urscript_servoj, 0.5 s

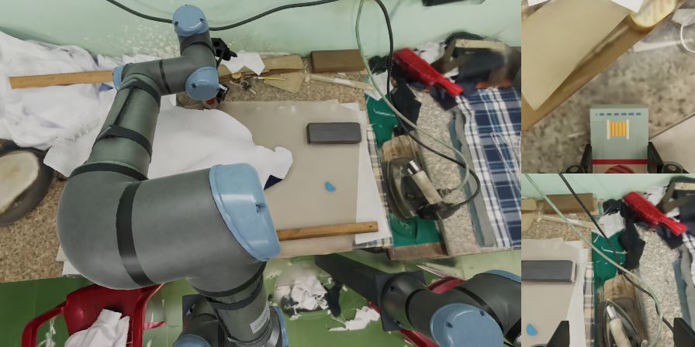R joints -73 -53 -112 -78 81 16, 370 -378 420, 48 -2 -87, -3 -100 0, 88. L joints -83 -132 -78 -60 90 38, 735 259 19, 0 0 -100, -53 -85 0, 49. Camera 291 159 748, 20 -6 -98, -9 -100 4
servoj([-1.2735, -0.9229, -1.9470, -1.3592, 1.4114, 0.2805]) # right
rq_move(0) # right
servoj([-1.4503, -2.2999, -1.3595, -1.0557, 1.5687, 0.6693]) # left
rq_move(113) # left

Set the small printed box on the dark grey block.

servoj([-1.5694, -2.2579, -1.3054, -1.1375, 1.5591, 0.8362]) # left
rq_move(114) # left
